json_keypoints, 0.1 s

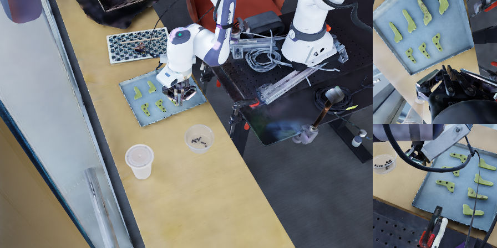R 526 3 86, 1 0 -100, -93 38 -1, 12. Camera 849 869 1241, -22 -54 -82, -93 38 0
{"arm": {"points": [525.2, 2.0, 206.1, 541.3, -3.5, 86.2, 511.6, 8.6, 86.0]}}

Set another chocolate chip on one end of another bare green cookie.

{"arm": {"points": [519.7, 89.6, 213.3, 535.1, 86.7, 93.3, 503.3, 92.8, 93.4]}}
